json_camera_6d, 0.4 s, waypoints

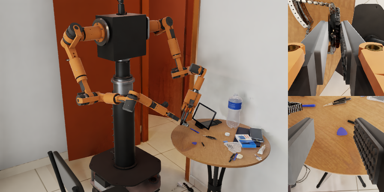R 173 122 1709, 70 41 59, 51 29 -81, 37. L 254 147 1934, -36 91 20, -93 -36 -6, 11. Base. Camera 898, 0 -94 -34
{"right": {"position": [0.173, 0.122, 1.709], "rotation": [0.502, -0.865, 0.006, 0.513, 0.293, -0.807], "gripper": 0.037}, "left": {"position": [0.254, 0.147, 1.934], "rotation": [-0.018, 0.206, -0.978, -0.932, -0.359, -0.059], "gripper": 0.011}, "base": [0.000, 0.000, 0.000]}

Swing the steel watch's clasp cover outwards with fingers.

{"right": {"position": [0.173, 0.122, 1.709], "rotation": [0.503, -0.864, 0.006, 0.512, 0.293, -0.808], "gripper": 0.039}, "left": {"position": [0.253, 0.146, 1.925], "rotation": [-0.012, 0.204, -0.979, -0.930, -0.362, -0.064], "gripper": 0.004}, "base": [0.000, 0.000, 0.001]}
